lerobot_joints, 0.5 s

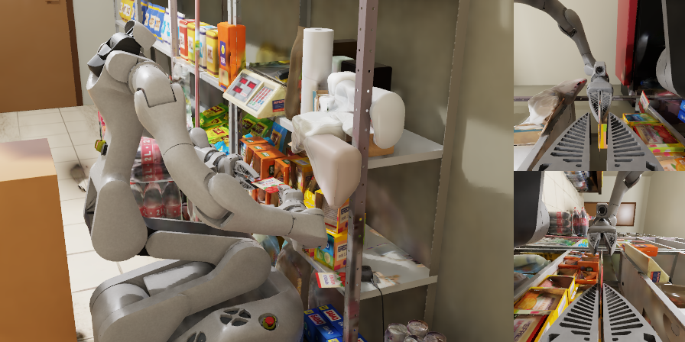R joints -63 -53 -27 -81 -80 61 -48, 408 -60 219, 21 98 0, -1 0 100, 4. L joints 78 50 16 -93 77 -59 38, 356 29 222, 22 -98 0, 1 0 -100, 28. Camera -303 -1646 915, 35 87 -34, 93 -37 0
{"right_j1.pos": -63.4, "right_j2.pos": -53.4, "right_j3.pos": -26.8, "right_j4.pos": -80.7, "right_j5.pos": -79.7, "right_j6.pos": 60.7, "right_j7.pos": -47.6, "right_grip.pos": 3, "left_j1.pos": 77.9, "left_j2.pos": 50.5, "left_j3.pos": 16.0, "left_j4.pos": -93.2, "left_j5.pos": 76.7, "left_j6.pos": -59.1, "left_j7.pos": 38.0, "left_grip.pos": 24}

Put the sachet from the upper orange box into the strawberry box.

{"right_j1.pos": -82.8, "right_j2.pos": -62.0, "right_j3.pos": -14.2, "right_j4.pos": -91.7, "right_j5.pos": -71.1, "right_j6.pos": 48.1, "right_j7.pos": -42.1, "right_grip.pos": 3, "left_j1.pos": 79.4, "left_j2.pos": 57.0, "left_j3.pos": 16.3, "left_j4.pos": -90.8, "left_j5.pos": 79.3, "left_j6.pos": -58.4, "left_j7.pos": 48.0, "left_grip.pos": 25}
